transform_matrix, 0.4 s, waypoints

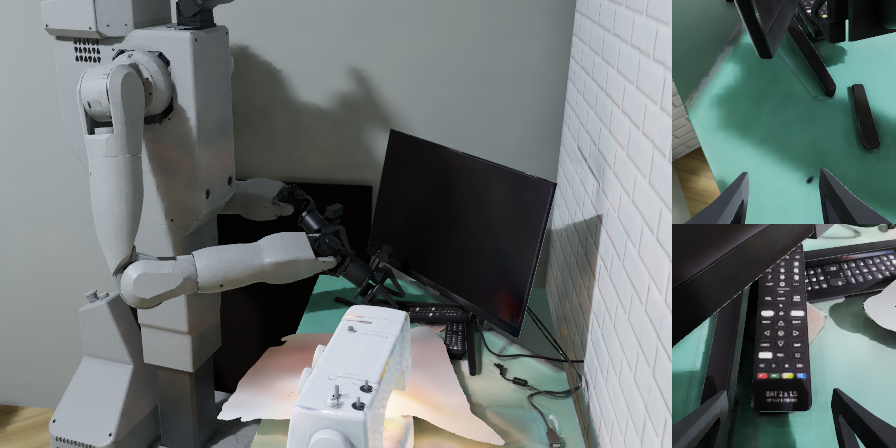R 604 -3 52, 85 7 -52, 2 -99 -11, 64. L 411 154 79, 79 -30 -53, -38 -92 -4, 43. Camera 1042 -1661 871, -32 88 -34, 94 34 0
right matrix: 0.521 0.017 0.854 0.604 -0.084 -0.994 0.071 -0.003 0.850 -0.108 -0.516 0.052; gripper: 0.064
left matrix: 0.483 -0.380 0.789 0.411 -0.231 -0.924 -0.304 0.154 0.845 -0.035 -0.534 0.079; gripper: 0.043

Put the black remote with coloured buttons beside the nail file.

right matrix: 0.525 0.027 0.851 0.630 -0.087 -0.993 0.085 -0.001 0.846 -0.118 -0.519 0.017; gripper: 0.065
left matrix: 0.483 -0.381 0.789 0.411 -0.231 -0.924 -0.304 0.154 0.845 -0.035 -0.534 0.079; gripper: 0.044
